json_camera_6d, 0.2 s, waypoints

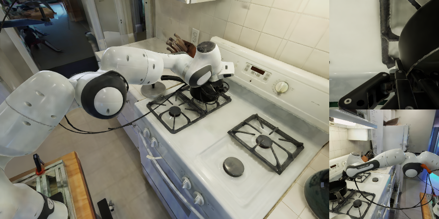R 294 -93 888, 41 42 81, -57 -58 59, 6. Camera 634, 0 -72 -70
{"arm": {"position": [0.294, -0.093, 0.888], "rotation": [-0.713, 0.701, -0.001, -0.568, -0.578, 0.586], "gripper": 0.006}}

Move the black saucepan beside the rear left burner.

{"arm": {"position": [0.294, -0.093, 0.888], "rotation": [-0.712, 0.702, -0.007, -0.571, -0.574, 0.587], "gripper": 0.002}}
